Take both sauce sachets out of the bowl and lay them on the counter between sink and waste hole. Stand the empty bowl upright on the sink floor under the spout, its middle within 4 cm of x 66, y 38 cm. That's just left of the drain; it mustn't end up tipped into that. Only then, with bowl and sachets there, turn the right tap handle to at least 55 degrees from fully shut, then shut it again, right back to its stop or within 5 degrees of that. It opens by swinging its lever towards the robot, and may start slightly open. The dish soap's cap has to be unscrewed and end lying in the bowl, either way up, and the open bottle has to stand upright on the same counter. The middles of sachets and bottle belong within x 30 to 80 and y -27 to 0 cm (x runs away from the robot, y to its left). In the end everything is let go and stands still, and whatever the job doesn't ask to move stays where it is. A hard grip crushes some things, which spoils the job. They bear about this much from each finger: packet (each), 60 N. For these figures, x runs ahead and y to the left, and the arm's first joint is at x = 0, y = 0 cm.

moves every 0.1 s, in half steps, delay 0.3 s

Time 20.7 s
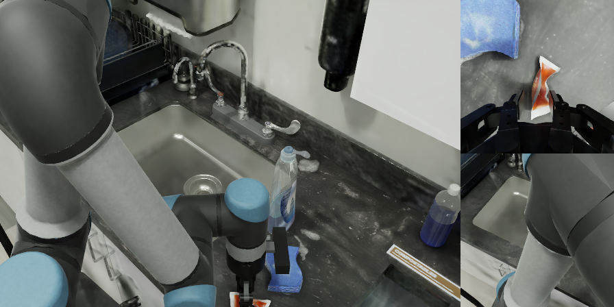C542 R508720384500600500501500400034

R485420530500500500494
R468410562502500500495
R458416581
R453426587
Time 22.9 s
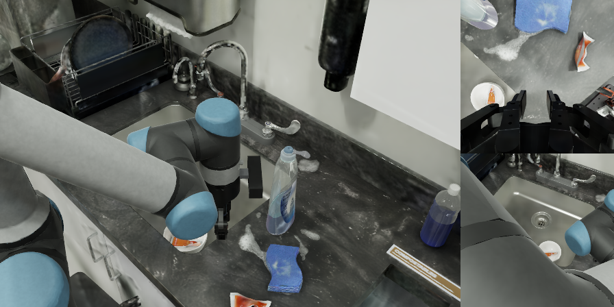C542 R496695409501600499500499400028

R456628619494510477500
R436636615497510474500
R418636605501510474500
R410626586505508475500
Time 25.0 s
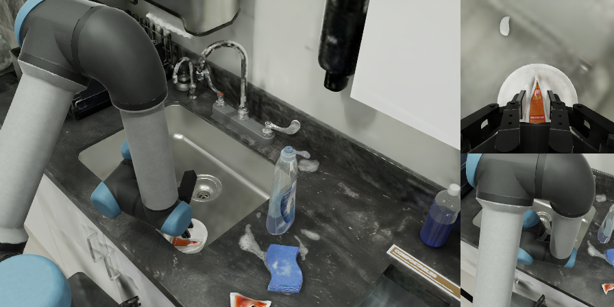C542 R472747450534594495485500401028

R512528499
R512528499
R510526499
R508522499
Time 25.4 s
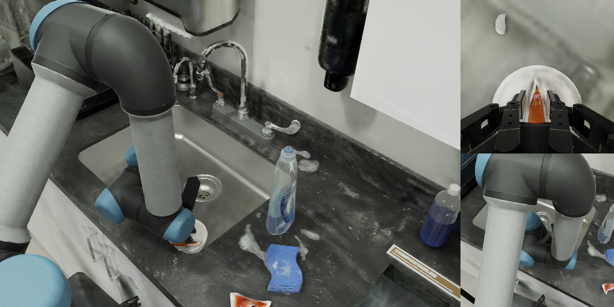C542 R474752449534594495485500401028

R508516499
R506512501
R504508502
R502506502
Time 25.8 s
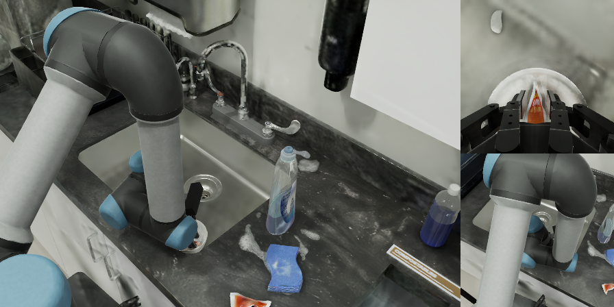C542 R476757449534594495485500401028

hold
hold
R502500502500502500472
R502500502500502500472
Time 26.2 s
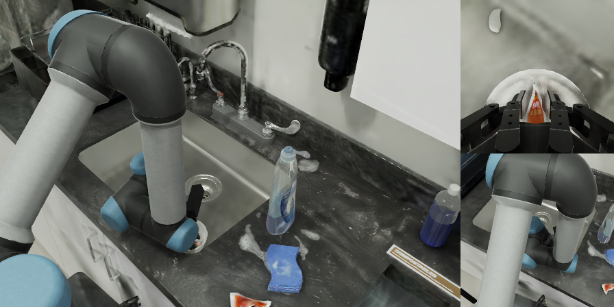C542 R476758449534594495485500401028

R502500500500502500475
R500500500500500500487
R500500500500500500486
R500500500500500500486
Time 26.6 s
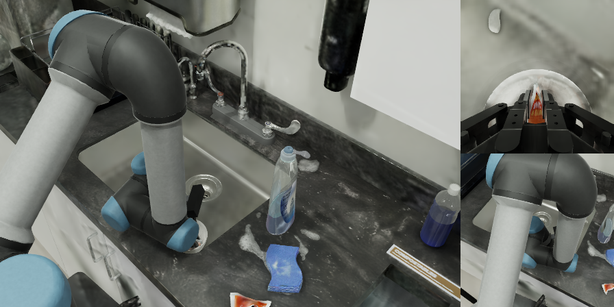C542 R477758449534594494484500401014

R498488500
R494476501
R492444499
R487420495
R505404469
R522406445
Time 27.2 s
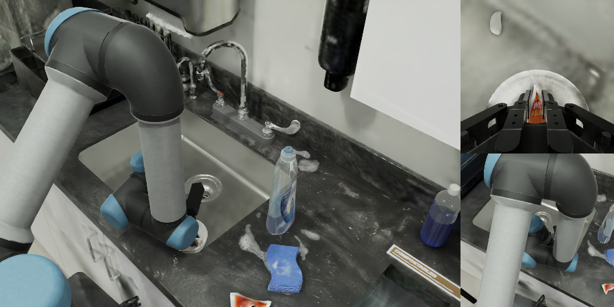C542 R476755449534594494484500401014

R538410426
R540412425
R542414423
R544414423
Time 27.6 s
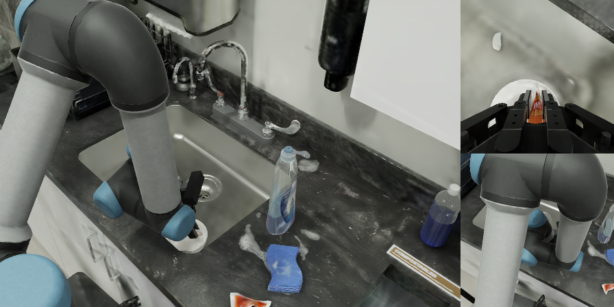C542 R478739442534594494484500401014

R541420429
R535426434
R523448453
R517466468
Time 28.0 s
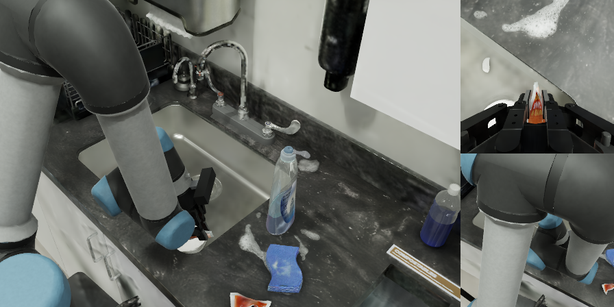C542 R487722427534594494484500401014

R507486487
R503492494
hold
hold
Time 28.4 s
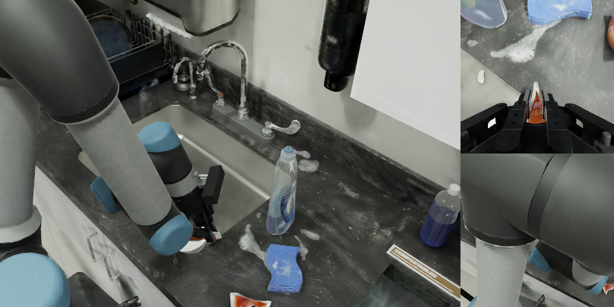C542 R491715420534594494484500401014

hold
R500500498
R508504495500492502490
R517508492500484504490
R525514487500476504490
R530516483500472504490
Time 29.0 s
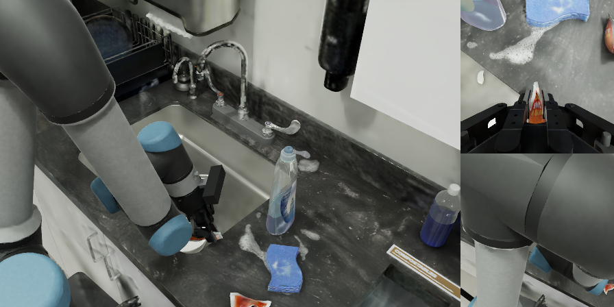C542 R491715420534594495485500401014

R534518478500466504490
R538516478500464502490
R538514476500464500490
R538512476500464498490
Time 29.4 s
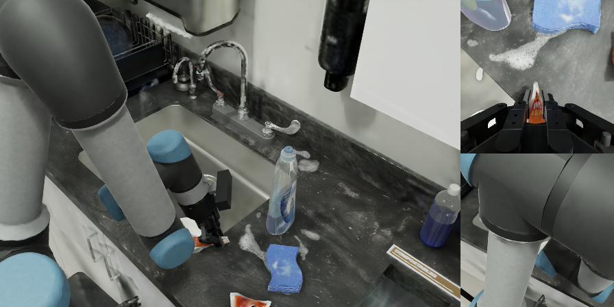C542 R495717417532595500500500400014

R534510476500466496490
R530508479502472496490
R522506484502478496490
R513504489500486498490
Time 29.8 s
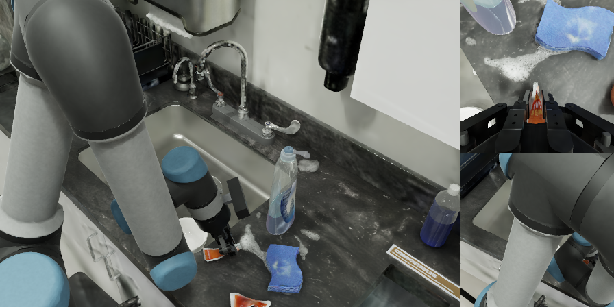C542 R503719413531595508526500403014

R504502496500494500490
hold
hold
hold
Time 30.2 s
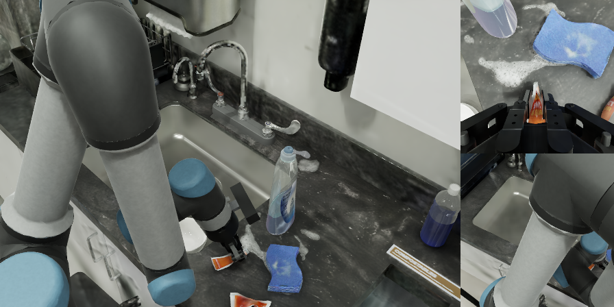C542 R506719411532594512535500406014

hold
R500506500
R500512500
R500514500
R502512500
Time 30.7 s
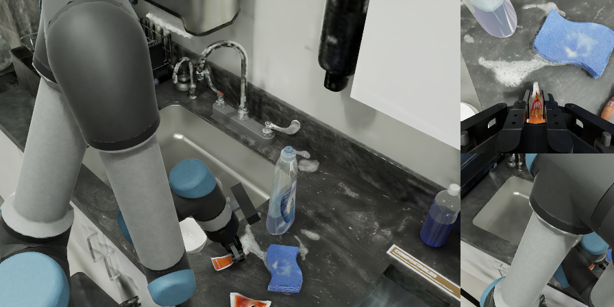C542 R506720411532594512535500406014

R502508500
R502506500
R500502500500500498520
R500500500500500498520
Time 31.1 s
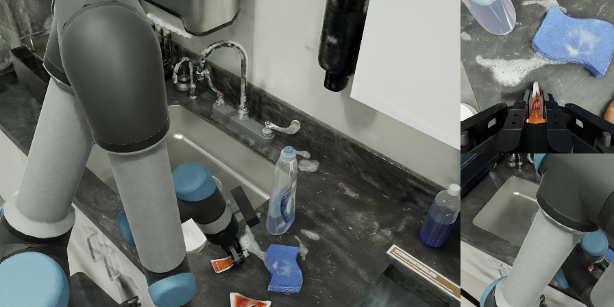C542 R506722410532594512535500406014

R500500500500500500520
R500500500500500500510
R502488500
R502478500
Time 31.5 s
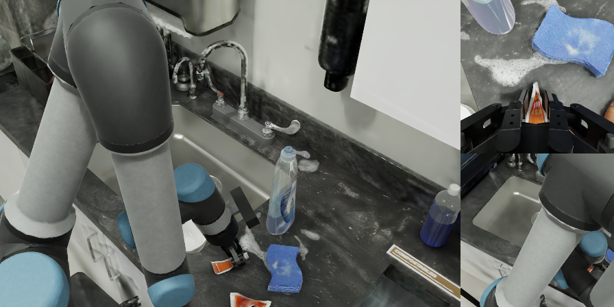C542 R506722410532594512535500406029

R497454506
R491436509
R469424531
R453428549
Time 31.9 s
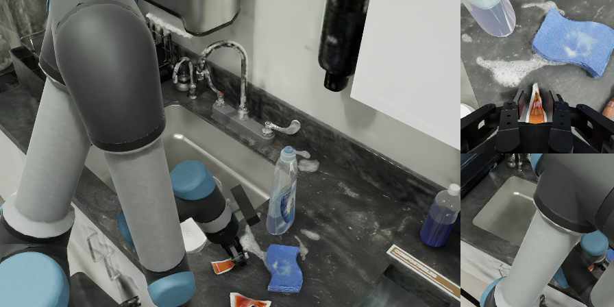C542 R506720410532594512535500406034

R446438558
R451444551
R466462536
R476474525
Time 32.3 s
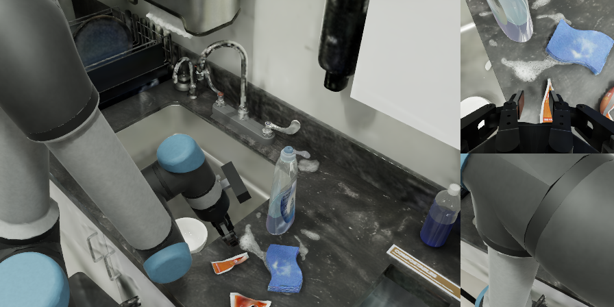C542 R500707416532594512535500406034

R491490511
R496494504
hold
hold
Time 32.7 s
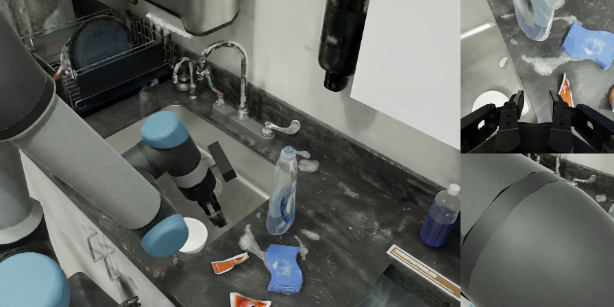C542 R494701422532594512535500406034

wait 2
R495508513496496502500
R481532546491484507500
R455570587479468512500
R422608621472454517500
R391636634464446518500
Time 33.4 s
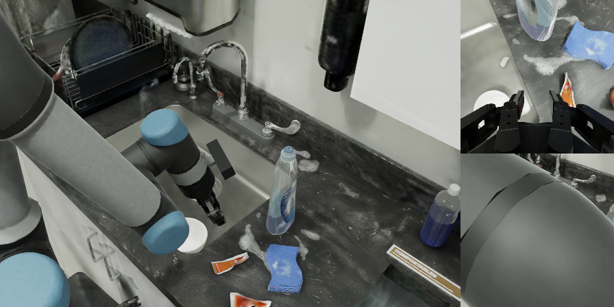C542 R493702425530595511538499408034

R369652628461442516500
R358654605463444510500
R371634574469454507500
R412590539480470502500
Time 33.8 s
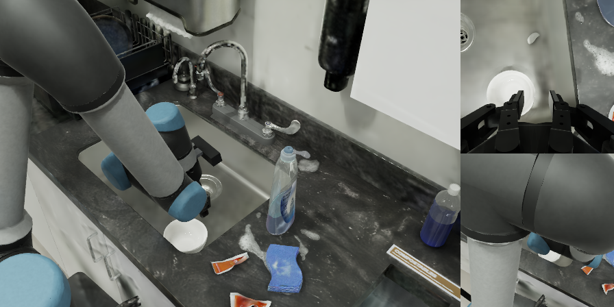C542 R479721446520598501562488423034

R459542514490486501500
R490512501
hold
hold
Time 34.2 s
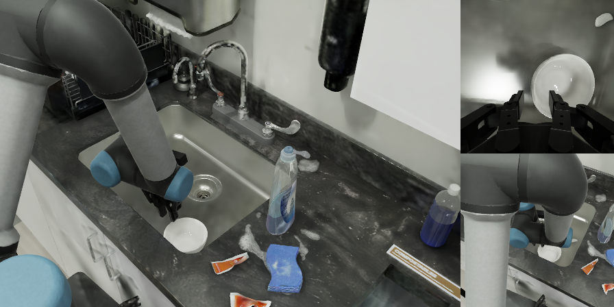C542 R459742458517598489580479444034

hold
R500510500
R502516500
R504524500
R504526500
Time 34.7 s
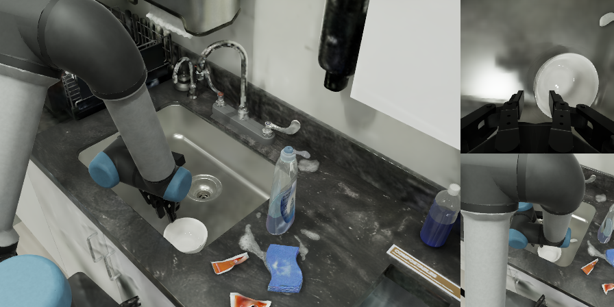C542 R458743458517598488581479445034

R506528499
R506528497
R506528497
R506528497
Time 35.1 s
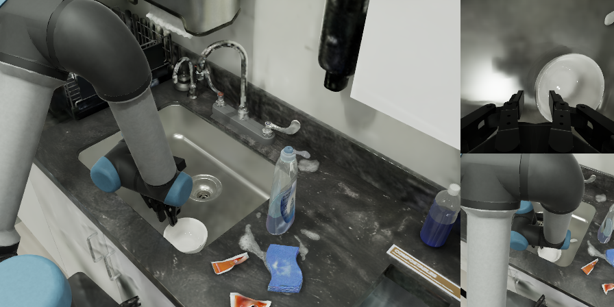C542 R458747458517598488581479445034

R506520497
R506516497
R504508500
R504508500
